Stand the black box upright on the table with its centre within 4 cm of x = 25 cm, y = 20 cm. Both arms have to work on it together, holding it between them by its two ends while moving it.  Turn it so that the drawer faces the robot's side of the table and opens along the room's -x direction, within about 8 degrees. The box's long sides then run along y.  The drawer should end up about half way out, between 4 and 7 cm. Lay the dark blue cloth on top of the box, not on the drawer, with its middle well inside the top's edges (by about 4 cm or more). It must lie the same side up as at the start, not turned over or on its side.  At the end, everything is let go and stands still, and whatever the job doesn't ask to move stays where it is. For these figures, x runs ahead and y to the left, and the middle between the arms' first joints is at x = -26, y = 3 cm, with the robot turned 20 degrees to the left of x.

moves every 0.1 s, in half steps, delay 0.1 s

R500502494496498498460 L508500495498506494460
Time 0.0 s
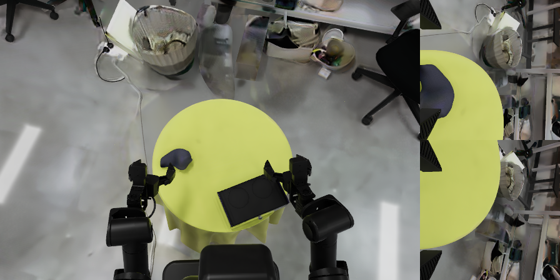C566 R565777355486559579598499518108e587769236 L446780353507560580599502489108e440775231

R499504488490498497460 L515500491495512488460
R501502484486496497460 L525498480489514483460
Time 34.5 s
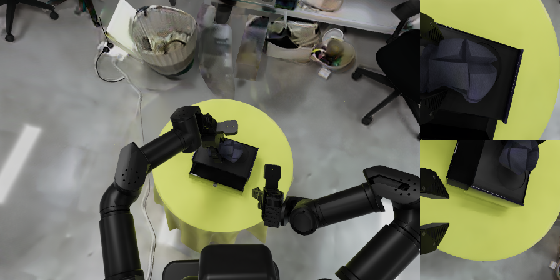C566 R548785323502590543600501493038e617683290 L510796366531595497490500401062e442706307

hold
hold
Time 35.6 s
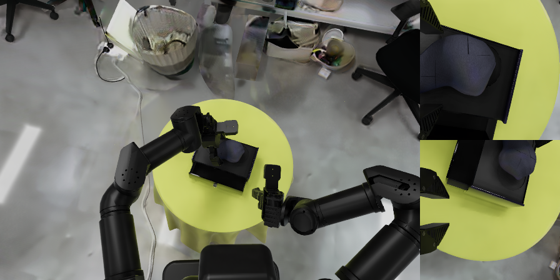C566 R548785323502590543600501493038e617683290 L510796366531595497490500401106e441706307

L494458500
L492420505
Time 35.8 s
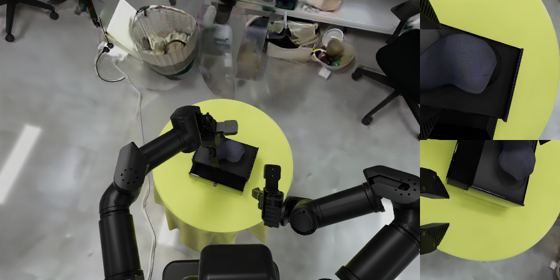C566 R548785323502590543600501493038e617683290 L509793366531595496490499400108e440704307

L490398505
L490386507e472454494
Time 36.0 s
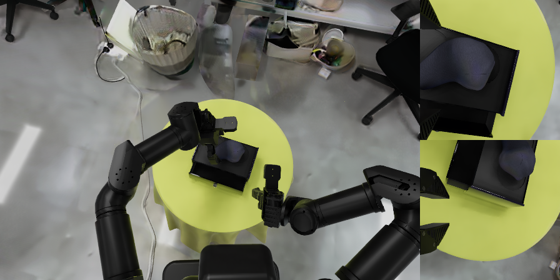C566 R548785323502590543600501493038e617683290 L508784366531595496490499400108e438699306

L490384505e473458492
L500428502
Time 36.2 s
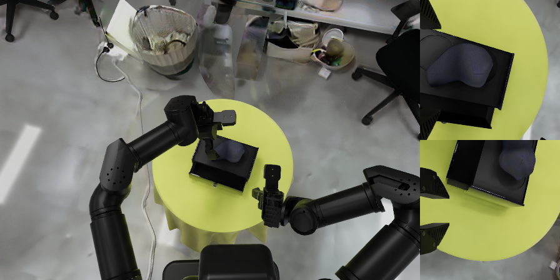C566 R548785323502590543600501493038e617683290 L507776366530595496490499400108e436696306

L502472504
hold
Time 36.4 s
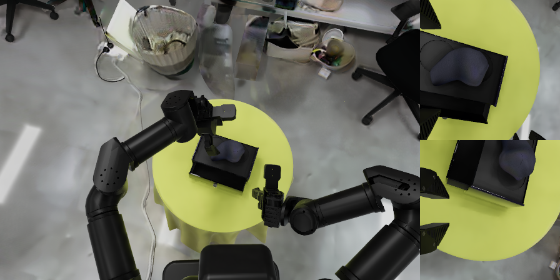C566 R548785323502590543600501493038e617683290 L507769367531595497490500401108e435693305

hold
hold
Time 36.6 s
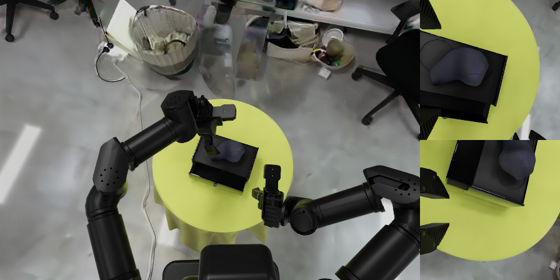C566 R548785323502590543600501493038e617683290 L507769367531595497490500401108e435693305

hold
hold
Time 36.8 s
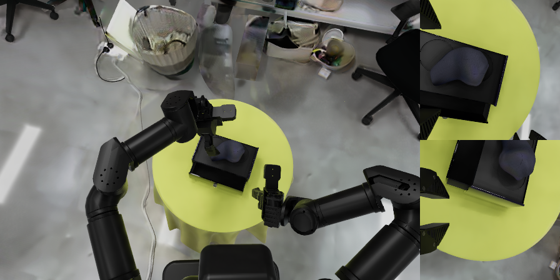C566 R548785323502590543600501493038e617683290 L507769367531595497490500401108e435693305

hold
hold
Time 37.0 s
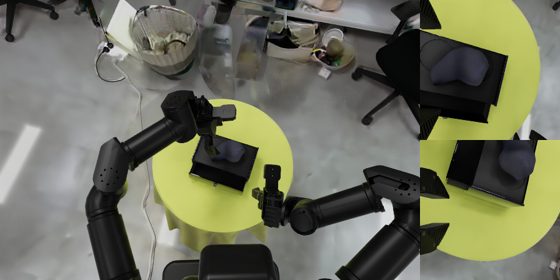C566 R548785323502590543600501493038e617683290 L507770367531595497490500401108e435693305

hold
hold
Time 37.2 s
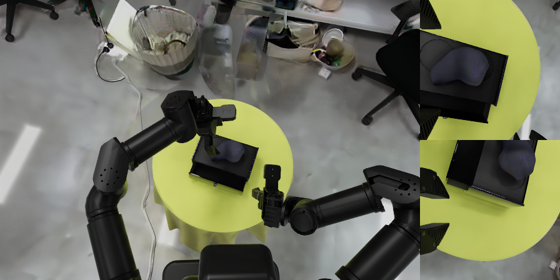C566 R548785323502590543600501493038e617683290 L507770367531595497490500401108e435693305

hold
hold
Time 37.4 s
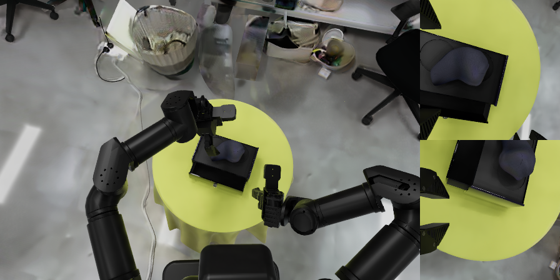C566 R548785323502590543600501493038e617683290 L507770367531595497490500401108e435693305

hold
hold
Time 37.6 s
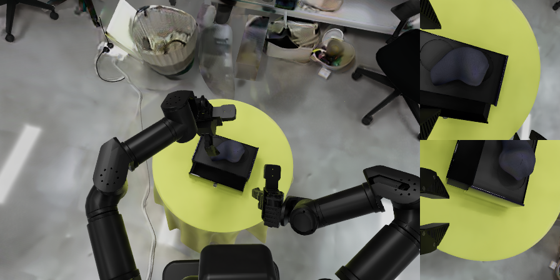C566 R548785323502590543600501493038e617683290 L507770367531595497490500401108e435693305

done
